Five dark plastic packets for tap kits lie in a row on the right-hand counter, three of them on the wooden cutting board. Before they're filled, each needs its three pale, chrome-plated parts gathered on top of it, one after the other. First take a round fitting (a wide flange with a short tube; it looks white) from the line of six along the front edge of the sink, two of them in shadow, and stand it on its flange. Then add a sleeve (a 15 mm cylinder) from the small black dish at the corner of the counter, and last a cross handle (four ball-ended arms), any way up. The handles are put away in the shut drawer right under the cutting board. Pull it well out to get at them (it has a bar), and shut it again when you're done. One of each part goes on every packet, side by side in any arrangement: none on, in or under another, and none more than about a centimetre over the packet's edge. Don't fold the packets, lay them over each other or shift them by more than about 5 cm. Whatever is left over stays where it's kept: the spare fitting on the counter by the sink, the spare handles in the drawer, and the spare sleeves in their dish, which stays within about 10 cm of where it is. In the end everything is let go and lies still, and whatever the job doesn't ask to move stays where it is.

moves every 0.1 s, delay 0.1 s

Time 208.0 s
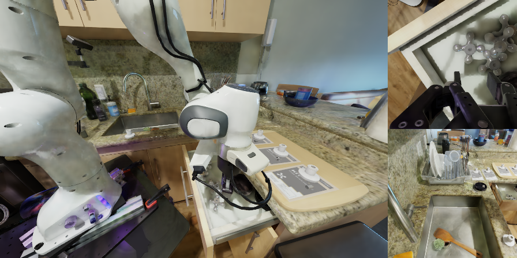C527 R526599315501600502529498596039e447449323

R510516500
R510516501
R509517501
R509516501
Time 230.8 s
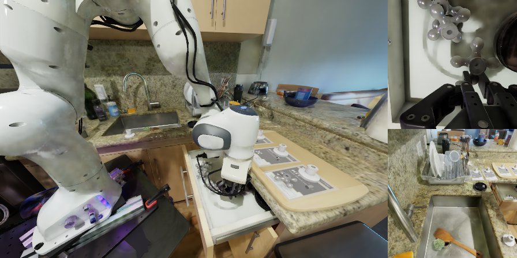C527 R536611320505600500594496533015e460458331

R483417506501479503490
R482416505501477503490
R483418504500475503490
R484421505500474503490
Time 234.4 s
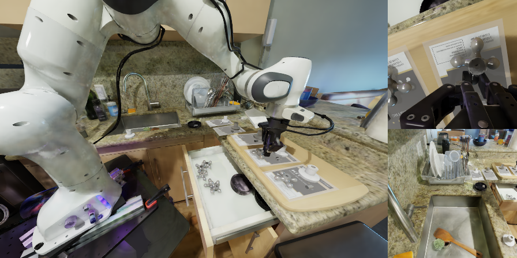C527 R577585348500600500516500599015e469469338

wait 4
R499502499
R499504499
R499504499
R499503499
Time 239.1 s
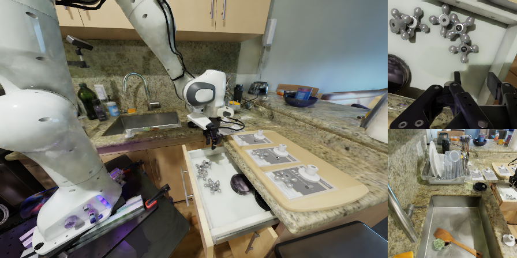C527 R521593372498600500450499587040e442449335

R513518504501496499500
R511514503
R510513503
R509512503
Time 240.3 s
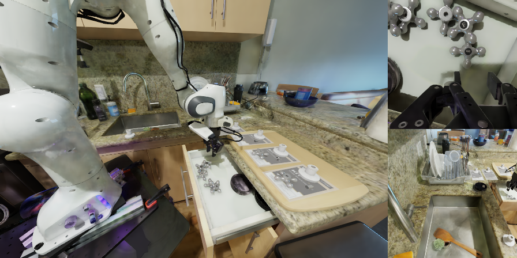C527 R522604373499600500446499584040e449455341

R508500502
R508500502
R507501502
R505501502
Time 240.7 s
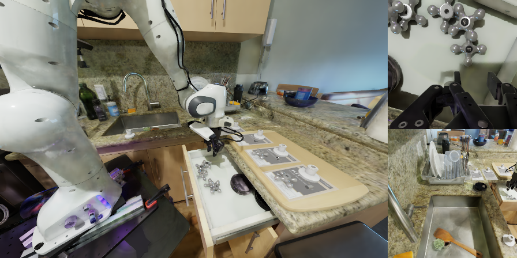C527 R523604373499600500446499584040e450455341

R502501501
hold
hold
hold
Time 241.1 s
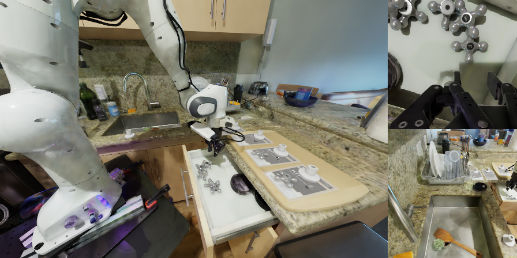C527 R524604373499600501446499584040e451456341

hold
R495509497500500500490
R491518495500500500490
R491517494500500500493
R491522494
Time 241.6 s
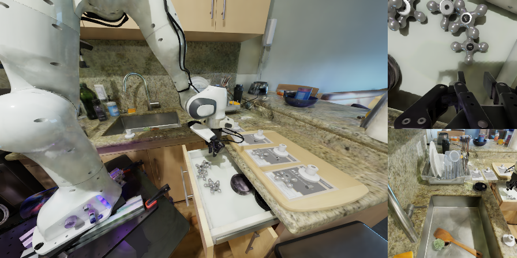C527 R524606373499600501446499584029e452456342

R493521495
R494521496
R495515497
R496513498
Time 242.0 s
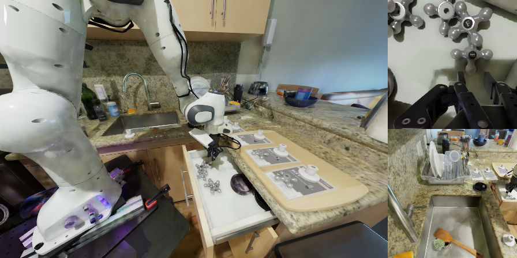C527 R522612372499600501446499584029e454459343

R497511499
R498510499
R498510499
R499510499
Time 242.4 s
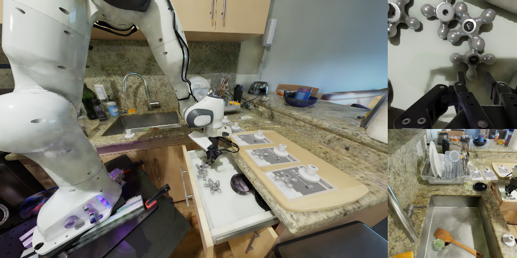C527 R522616372499600501446499584029e456461345

R499509499
R500509500
R501507500
R501504500
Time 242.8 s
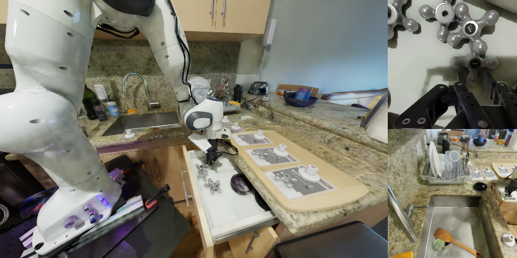C527 R521618372499600501446499584029e458462345

R501502500
hold
hold
hold
R500500500500500500470
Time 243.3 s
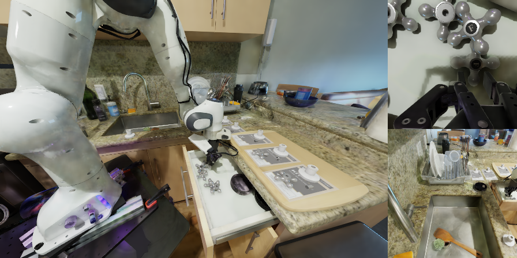C527 R521619372499600501446499584029e458463345

R500500500500500500470
R500500500500500500474
R500500500500500500483
R500500500500500500485
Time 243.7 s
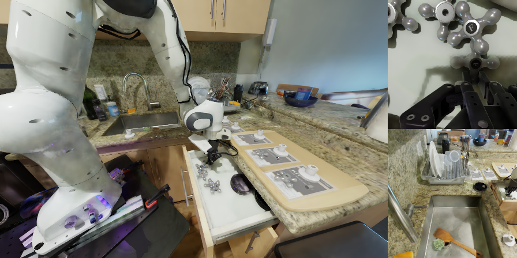C527 R521619372499600501446499584015e458463345

R500500500500500500485
R500500500500500500485
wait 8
R503500498
R506499495
R509498492
R510498491
R508491493
R505484495
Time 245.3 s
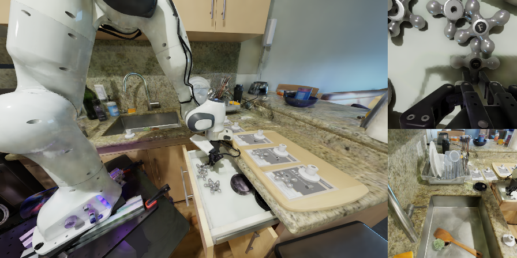C527 R524619370500600501446499584015e459463345

R501476498
R496467499
R494465499
R492465498
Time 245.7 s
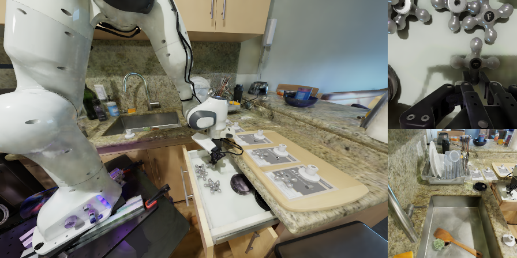C527 R526616370501600502447499585015e458462343

R490473496
R489482494497500502490
R488489493497500502490
R489492493497500501490
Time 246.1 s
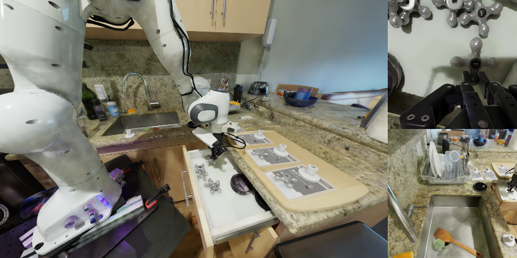C527 R527609371500600503446497584015e455458341

R489493493497500501490
R490493494497500501490
R491493495
R494493497
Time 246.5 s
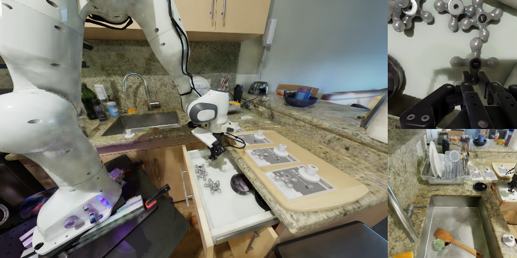C527 R525609370499600502446498584015e454457341

R496495499
R499498499
hold
R501502500
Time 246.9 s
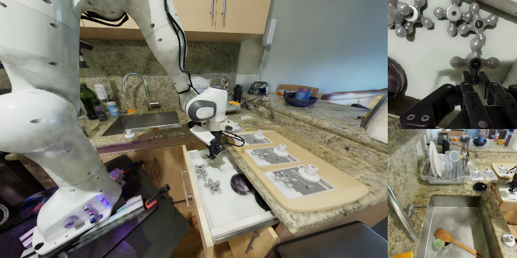C527 R524607370499600501446499584015e452456340

R502502500
R502502501
R502502501
R502502501
R502502501
R502502501
R502502501
R502491501
R502480501499501500490
R501458501499502501490
R500439501499503502490
R499424501500504502490
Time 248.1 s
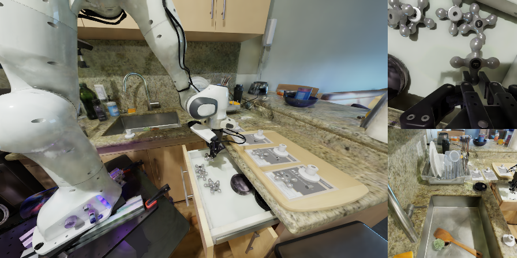C527 R524602369498600499447500585015e449454339

R498417501500504501490
R499417501500504501490
R500421502500504501490
R513441507500503502490
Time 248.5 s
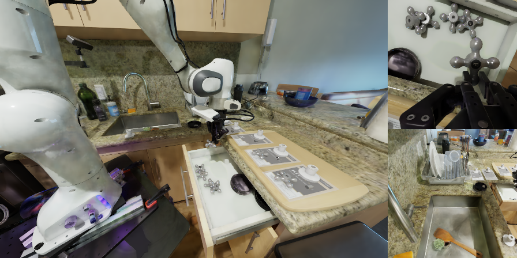C527 R526580370497600498451500587015e440447331

R526460511499503502490
R525480510
R533495513
R539503516499502502490
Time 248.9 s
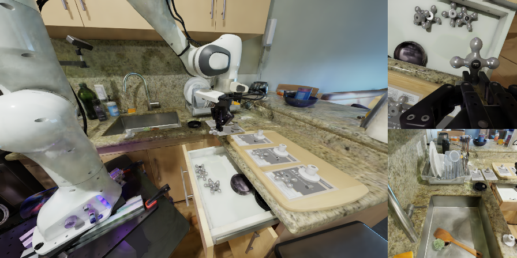C527 R531566371496600499453499588015e437446329

R545506518499502502490
R550506521499503502490
R552506523500503503490
R552505523501503503490
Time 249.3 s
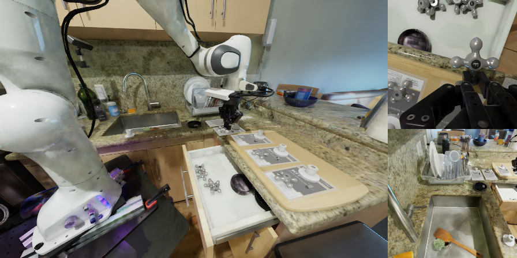C527 R541567374496600496455502589015e444450334

R553505523501503503490
R554505524501503503490
R553505524502503503490
R552509525502503503490
